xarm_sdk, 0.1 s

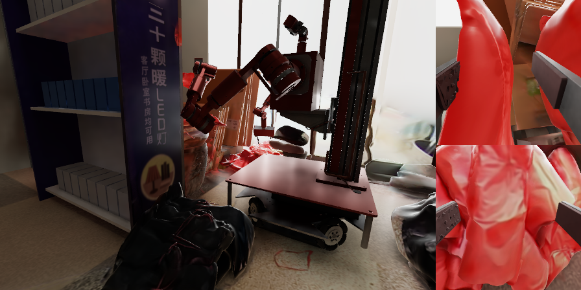R 343 -628 264, 11 -56 -82, -98 -20 0, 94. L 543 23 719, 53 -83 -14, -7 12 -99, 57. Camera -194 1065 626, 49 -84 -22, -86 -51 1
right.set_servo_cartesian([342.9, -627.6, 264.0, -179.9, -35.2, -78.8])
right.set_gripper_position(849)
left.set_servo_cartesian([542.5, 23.2, 718.5, -98.0, 0.0, -147.3])
left.set_gripper_position(515)

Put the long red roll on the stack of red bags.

right.set_servo_cartesian([339.6, -620.1, 253.8, -180.5, -35.2, -78.0])
left.set_servo_cartesian([542.5, 23.3, 718.5, -98.0, 0.0, -147.3])
left.set_gripper_position(150)
